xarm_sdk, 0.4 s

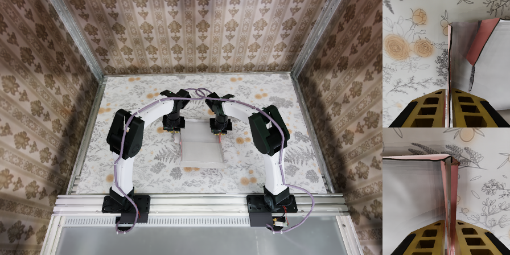R 334 -110 24, -1 -1 -100, -2 -100 1, 6. L 332 111 58, 1 6 -100, -1 -100 -6, 2. Camera -169 0 946, 50 3 -86, 0 -100 -3
right.set_servo_cartesian([334.3, -109.9, 23.8, 179.6, 0.3, -1.0])
right.set_gripper_position(59)
left.set_servo_cartesian([331.8, 111.1, 58.0, -176.3, -0.4, -0.5])
left.set_gripper_position(15)

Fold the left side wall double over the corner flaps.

right.set_servo_cartesian([333.8, -107.5, 22.7, 180.6, 0.1, -0.3])
right.set_gripper_position(5)
left.set_servo_cartesian([333.1, 86.1, 55.6, -180.0, 0.0, -1.2])
left.set_gripper_position(0)
